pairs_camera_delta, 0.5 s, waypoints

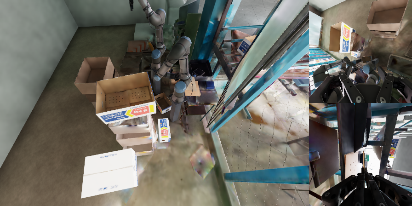R 355 -316 1587, 98 15 15, 21 -57 -80, 5. L -236 -974 1314, 2 89 45, -24 -43 87, 88. Camera 1300, -4 -52 -85

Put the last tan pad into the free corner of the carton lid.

R: position x=-174 y=-63 z=-14 rotation rx=-7.3 ry=-16.4 rz=+9.3 grip=-5 | L: position x=+0 y=+0 z=+0 grip=+1
